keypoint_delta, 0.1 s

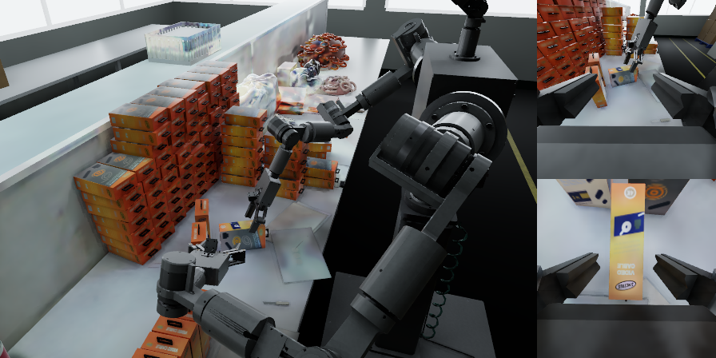R -65 843 1099, -40 91 -8, -20 0 98, 74. L -122 693 809, 15 37 92, 99 0 -16, 72. Camera 942, 0 51 86, 100 0 0

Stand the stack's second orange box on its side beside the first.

R501462509501501498502500508 L500500500504500500495500501
